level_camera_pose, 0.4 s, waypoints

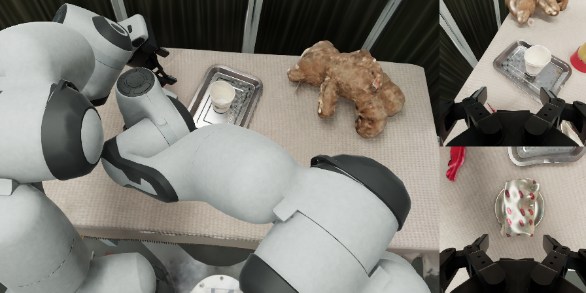R -148 927 380, -3 100 0, 89 3 -45, 85. L -120 903 618, 62 77 17, 27 0 -96, 85. Camera 1069, 2 92 39, 100 -2 0
R463732345497600500589503455085 L470726404562577517527500404085

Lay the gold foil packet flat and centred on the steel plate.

R466731343500600500588500453085 L470726404562577517527499404085
